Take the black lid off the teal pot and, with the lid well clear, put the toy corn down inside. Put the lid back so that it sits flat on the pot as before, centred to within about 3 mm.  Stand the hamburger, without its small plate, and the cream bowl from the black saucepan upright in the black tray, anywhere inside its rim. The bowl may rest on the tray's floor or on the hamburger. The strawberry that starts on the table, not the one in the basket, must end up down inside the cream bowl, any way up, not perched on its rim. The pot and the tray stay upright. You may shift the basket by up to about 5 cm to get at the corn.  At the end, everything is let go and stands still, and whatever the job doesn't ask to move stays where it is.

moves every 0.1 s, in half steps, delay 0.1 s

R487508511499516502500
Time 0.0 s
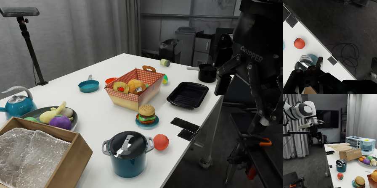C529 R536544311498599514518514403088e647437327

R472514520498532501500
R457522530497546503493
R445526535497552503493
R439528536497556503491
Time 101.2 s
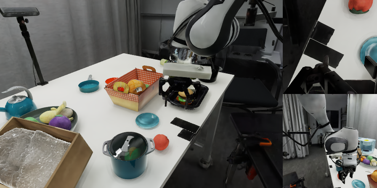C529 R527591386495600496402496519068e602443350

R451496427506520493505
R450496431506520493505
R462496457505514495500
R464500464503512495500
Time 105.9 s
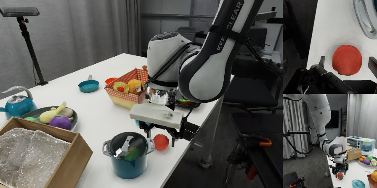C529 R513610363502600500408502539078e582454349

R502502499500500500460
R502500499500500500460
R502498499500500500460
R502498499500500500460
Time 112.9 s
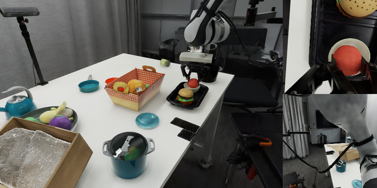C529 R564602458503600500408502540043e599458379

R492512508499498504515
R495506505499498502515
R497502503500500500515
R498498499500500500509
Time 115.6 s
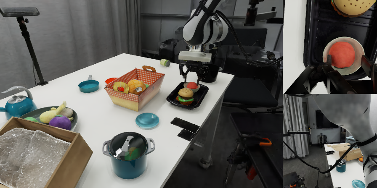C529 R562599460500600500408500539060e600456378

R507358496499500498528
R512358495499500496519
R514404495501500496514
R516450496502500494509
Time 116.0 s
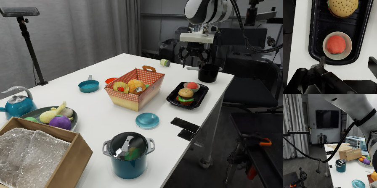C529 R561578459498600500408498539088e605449371

R518488496500500494500
R516508500500500492500
R514510504500500492500
R513508507500500492500
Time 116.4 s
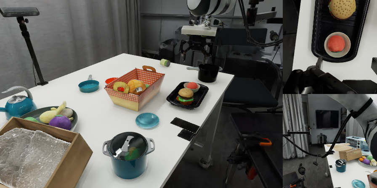C529 R562575458499600499408499539089e608447368

R508506508502500494500
R504504509
R500504508
R498502508
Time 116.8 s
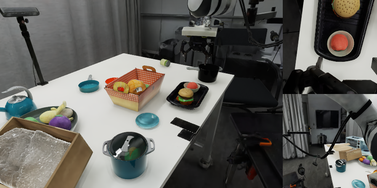C529 R563576458501600500408501539089e607447368

R496502507
R496500507
R497500505
R497500503
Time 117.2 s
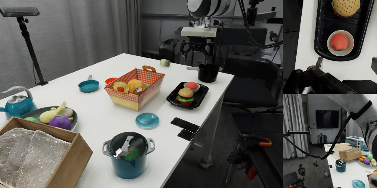C529 R563576459501600500408501539089e607447368

hold
hold
hold
hold
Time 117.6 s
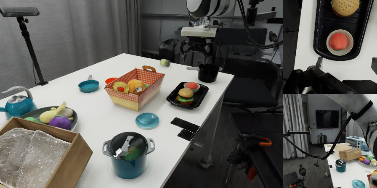C529 R563576459501600500408501539089e607448368

hold
hold
hold
hold
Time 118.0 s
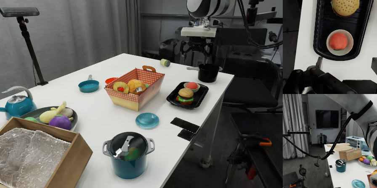C529 R563576459501600500408501539089e607448368

hold
hold
hold
hold
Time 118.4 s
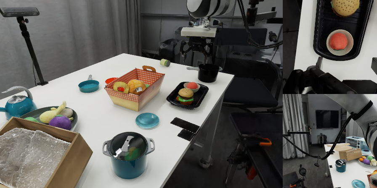C529 R563576459501600500408501539089e607448368

hold
hold
hold
hold
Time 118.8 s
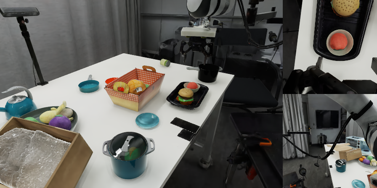C529 R563576459501600500408501539089e607448368

done
